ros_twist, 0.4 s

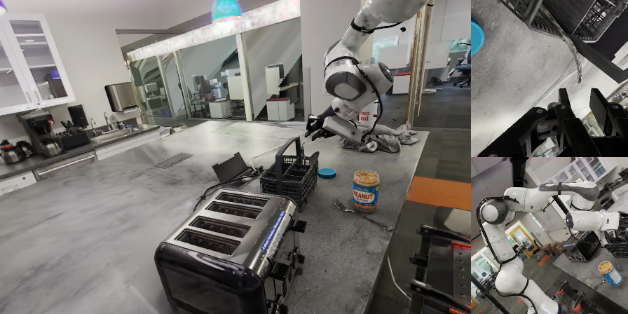R 595 -307 201, 73 -17 -66, 62 56 55, 29. Camera 222 571 502, 62 -70 -35, -77 -62 -14

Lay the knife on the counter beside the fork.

twist: {linear: {x: 0.030, y: -0.004, z: -0.031}, angular: {x: 0.00, y: 0.00, z: 0.00}}
gripper: {position: 0.029}
